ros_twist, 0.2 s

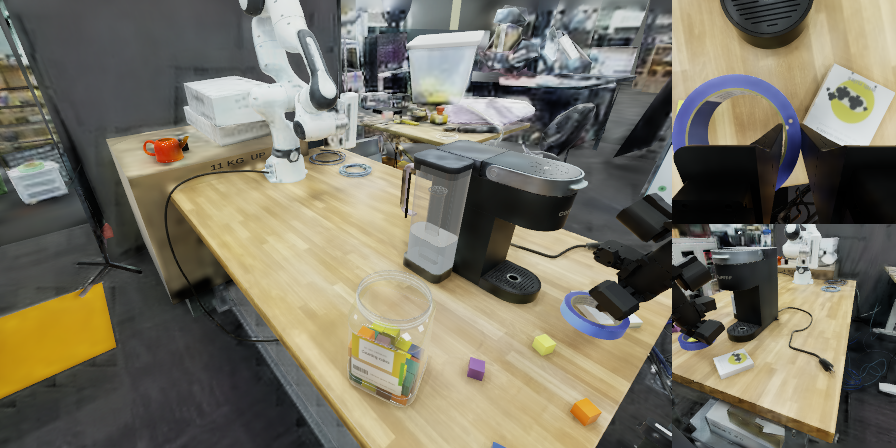R 286 -22 72, 35 1 -93, 2 -100 -1, 12. Camera 94 657 541, 78 -38 -50, -45 -89 -2

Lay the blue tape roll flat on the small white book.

twist: {linear: {x: 0.022, y: -0.255, z: 0.017}, angular: {x: 0.01, y: 0.01, z: -0.78}}
gripper: {position: 0.000}
